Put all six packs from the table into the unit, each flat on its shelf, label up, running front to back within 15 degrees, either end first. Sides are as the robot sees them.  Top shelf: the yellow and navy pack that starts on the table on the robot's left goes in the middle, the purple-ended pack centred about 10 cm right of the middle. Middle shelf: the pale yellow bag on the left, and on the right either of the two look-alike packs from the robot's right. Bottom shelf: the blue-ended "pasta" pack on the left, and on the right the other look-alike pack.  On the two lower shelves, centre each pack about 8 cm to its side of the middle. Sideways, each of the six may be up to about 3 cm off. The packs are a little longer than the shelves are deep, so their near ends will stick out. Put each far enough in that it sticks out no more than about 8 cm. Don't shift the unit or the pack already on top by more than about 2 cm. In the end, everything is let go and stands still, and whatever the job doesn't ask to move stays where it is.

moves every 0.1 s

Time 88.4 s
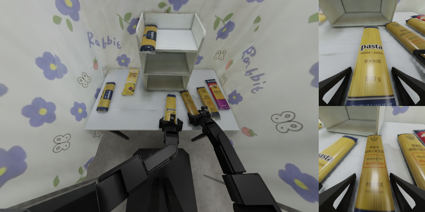C560 R560638318477549584597501525081e587599203 L520640308510549587599500489096e453606232

R500507507 L500500504
R500507505 L500500504
R500507503 L500500503
R500507502 L499500502
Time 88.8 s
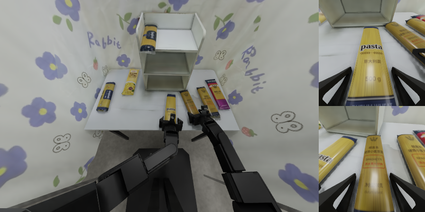C560 R561638319478549584597501525081e587599204 L520640308510549587599500489096e453606232

R500507502 L499500502
R501507501 L500500502
R500506499
R500506498
R500506498
R500506499
R500505499
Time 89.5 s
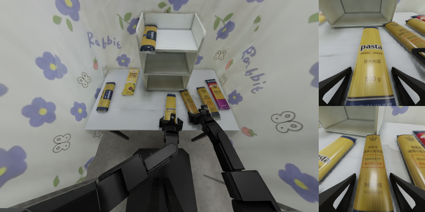C560 R561638320478550584597500525081e587600205 L520640308510549587599500489096e453606232

R500505498
R499505498499501500460 L499500501500500500460
R499504498499501500460 L499500500500500500460
R497502498499500501462 L498500500500500501460
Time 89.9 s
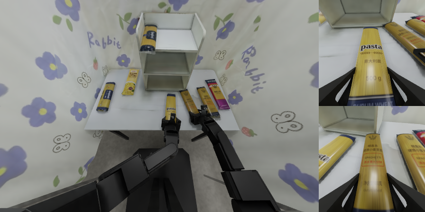C560 R561639320479550584597500525063e587600205 L520640309510549587599500489069e453606232

R498502498499500501468 L499501499500500500461
R498501499500500501468 L500501499500501500461
R499501499500500500468 L499501499500500500461
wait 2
R499490499 L500490499
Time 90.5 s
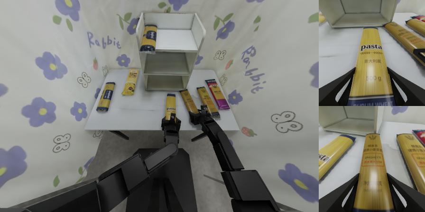C560 R561639320479550584597500525063e587600205 L520640309510549586599500489069e453606233

R499479499 L500478499
R500461494504500501490 L500462494504501499490
R502445489508499502490 L501447491508501498490
R503450496510499502490 L505455495508501496490
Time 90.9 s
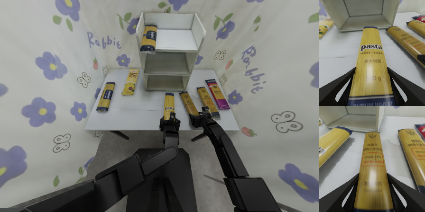C560 R560636313478555580597503525063e587599200 L517631306507549587599503490069e450606233

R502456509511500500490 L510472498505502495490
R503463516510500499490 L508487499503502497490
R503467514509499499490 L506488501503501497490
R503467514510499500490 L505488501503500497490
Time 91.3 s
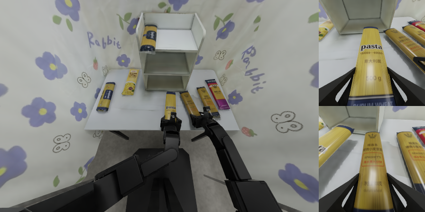C560 R560633313478554581597503525063e587598199 L518629305509548587599502489069e450606233

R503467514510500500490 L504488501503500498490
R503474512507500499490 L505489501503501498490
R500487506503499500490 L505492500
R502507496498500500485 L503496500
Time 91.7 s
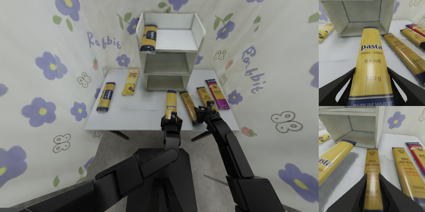C560 R561622319477544587597500525027e588598201 L519626305510546588599501489069e450606233

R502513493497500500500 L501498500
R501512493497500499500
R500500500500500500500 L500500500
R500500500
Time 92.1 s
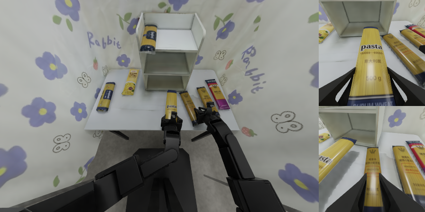C560 R561623318477545586597501525029e588598200 L519626306510546588599500489069e450606233

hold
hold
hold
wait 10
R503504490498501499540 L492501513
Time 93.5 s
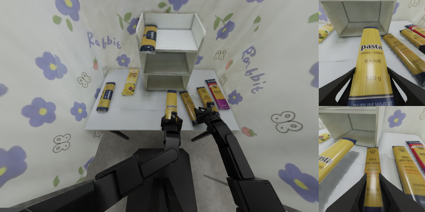C560 R561624317477545586597501525036e588598199 L520626305511546588599499488069e449606233

R505507479496502499540 L484502526500499500490
R505505479497502499540 L480499530502497501490
R502501484499500499528 L475496537503496502490
R501497490500500499517 L478502535501498502490
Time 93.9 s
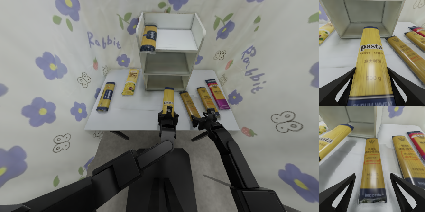C560 R563629309479551583597502523086e588596193 L515627314511546588599498489069e446605238

R503499489500500499507 L477503538501498502490
R501499491 L478501530502497503490
R501501495500499499500 L478501531502497503490
R500502498 L480503533
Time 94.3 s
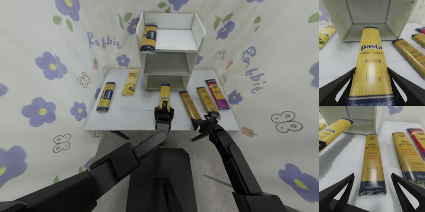C560 R564631306479552583597502523089e588595190 L509628324510546588599498490069e443604243

R501507496500500499500 L475502541501497502490
R501508496 L477499533502496502490
R499511500 L477501532501496502490
R498512505 L480504533
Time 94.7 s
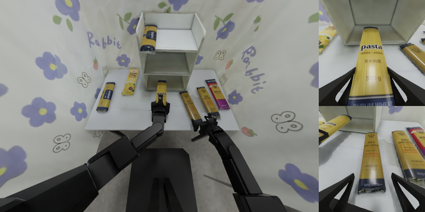C560 R565634304480552583597501523089e589594190 L504629334508546588600498491069e441602248

R497515507 L476503541501497503490
R496509508 L478498534502497503490e498495514
R493504510 L480501534501497502490e500495514
R493502512 L482506535501497501490
